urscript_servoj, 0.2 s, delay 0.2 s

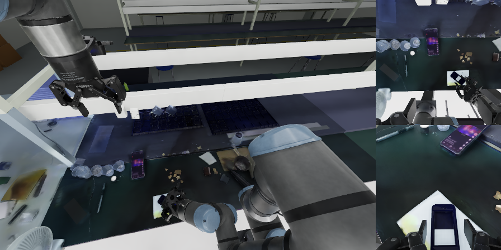R joints 0 -103 -157 24 65 32, 247 74 19, 42 50 -75, 76 -64 0, 57. L joints -88 -84 -61 -125 90 2, 377 190 518, -1 0 -100, -1 -100 0, 88. Camera 54 0 786, 67 -11 -74, -16 -99 0
servoj([0.0012, -1.8039, -2.7429, 0.4166, 1.1378, 0.5608]) # right
rq_move(88) # right
servoj([-1.5304, -1.4576, -1.0699, -2.1902, 1.5767, 0.0387]) # left
rq_move(0) # left

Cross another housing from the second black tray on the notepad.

servoj([-0.0126, -1.7930, -2.7353, 0.4032, 1.1434, 0.5515]) # right
rq_move(86) # right
